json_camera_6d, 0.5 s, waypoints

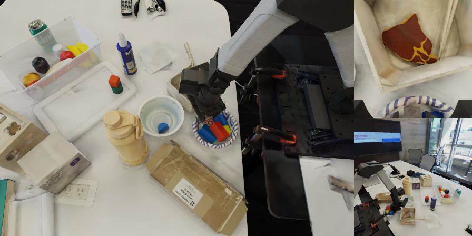R 105 2 770, -7 26 96, 90 -40 18, 41. Camera 723, 0 -45 -89
{"arm": {"position": [0.105, 0.002, 0.770], "rotation": [-0.428, -0.880, 0.206, 0.901, -0.397, 0.178], "gripper": 0.041}}

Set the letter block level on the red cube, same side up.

{"arm": {"position": [0.105, 0.003, 0.769], "rotation": [-0.429, -0.878, 0.214, 0.900, -0.395, 0.183], "gripper": 0.039}}
